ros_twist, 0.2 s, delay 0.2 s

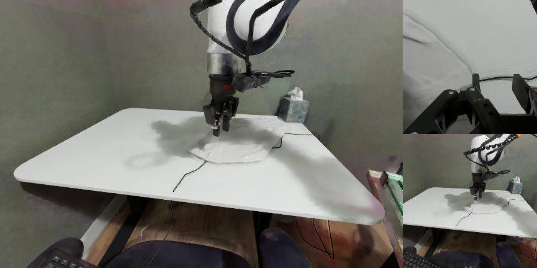R 555 1 167, -1 -3 -100, 21 98 -3, 45. Camera 351 456 390, 47 -77 -43, -85 -52 1

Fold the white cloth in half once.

twist: {linear: {x: 0.073, y: -0.035, z: -0.064}, angular: {x: 0.03, y: 0.01, z: -0.06}}
gripper: {position: 0.045}
